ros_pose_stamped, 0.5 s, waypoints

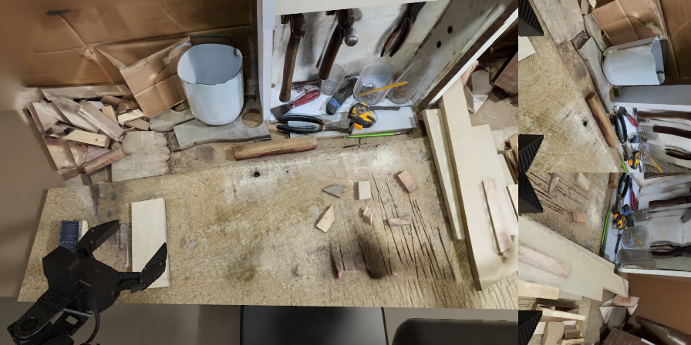R 267 -462 243, 76 28 -58, 35 -94 1, 108. L 272 448 227, 75 -30 -58, -39 -92 -3, 108. Camera 159 202 864, 36 1 -93, 2 -100 -1
right_pose: {position: {x: 0.2672, y: -0.4617, z: 0.2432}, orientation: {x: -0.876, y: -0.160, z: -0.449, w: 0.078}}
right_gripper: {position: 0.1078}
left_pose: {position: {x: 0.2723, y: 0.4484, z: 0.2267}, orientation: {x: 0.870, y: -0.186, z: 0.449, w: 0.076}}
left_gripper: {position: 0.1078}

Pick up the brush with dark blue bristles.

left_pose: {position: {x: 0.2333, y: 0.6086, z: 0.1396}, orientation: {x: 0.933, y: -0.038, z: 0.355, w: 0.041}}
